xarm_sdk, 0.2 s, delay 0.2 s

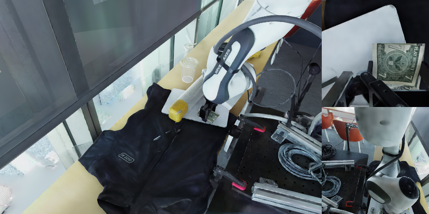R 493 -125 48, 1 -4 -100, 8 100 -4, 70. Camera 298 551 747, 40 -60 -69, -83 -55 0
arm.set_servo_cartesian([493.4, -125.0, 47.7, -177.8, 1.0, 175.2])
arm.set_gripper_position(673)

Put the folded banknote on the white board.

arm.set_servo_cartesian([519.5, -147.4, 40.6, -180.1, 0.3, 180.5])
arm.set_gripper_position(291)
